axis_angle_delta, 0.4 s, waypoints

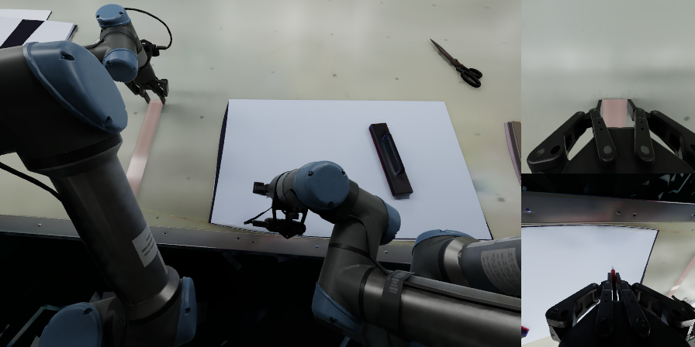R 325 -24 102, 31 23 -92, 4 97 25, 10. L 709 387 23, 0 1 -100, -5 -100 -1, 51. Camera 74 2 748, 43 0 -90, 1 -100 0

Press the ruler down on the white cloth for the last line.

right position: 0.0 0.0 0.0; rotation: -0.72 0.68 0.13 0.1; gripper: 0.0
left position: 0.0 0.0 -0.6; rotation: 0.06 0.94 0.35 0.1; gripper: 4.1
